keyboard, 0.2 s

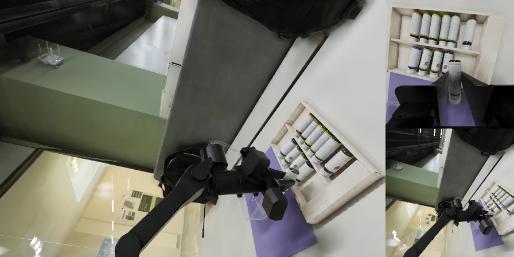R -249 325 347, 26 96 11, 4 10 -99, 20. Camera 390, -45 13 88, 29 96 0

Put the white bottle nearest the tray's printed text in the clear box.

> a34 r19 w20 k1 q17 j3 x7
